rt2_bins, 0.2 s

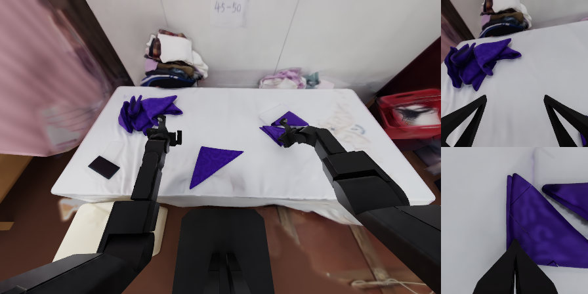R 626 -316 22, 40 28 -87, 58 -81 1, 0. L 602 276 127, 84 11 -53, 2 -99 -16, 99. Base. Camera 218 22 645, 50 0 -87, 0 -100 0

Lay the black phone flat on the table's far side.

0 112 128 128 128 127 128 255 128 128 128 128 128 128 2 128 128 128
